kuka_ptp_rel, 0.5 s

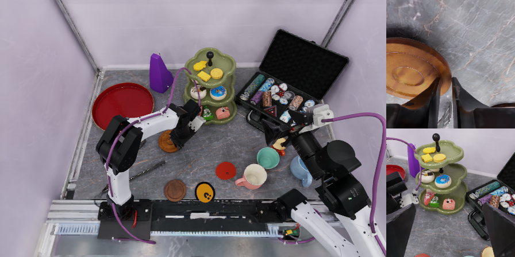R joints 30 26 52 -24 8 2, 200 -214 378, 93 37 4, 37 -93 -4, 87. L joints -38 110 74 -48 -2 6, 271 104 33, 11 -5 -99, -69 -72 -4, 13. Camera -163 5 954, 49 4 -87, 2 -100 -3

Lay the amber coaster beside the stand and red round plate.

L: PTP_REL {A1 -0.01, A2 0.05, A3 -0.06, A4 0.15, A5 0.12, A6 0.06}
L: GRIP(0.0)
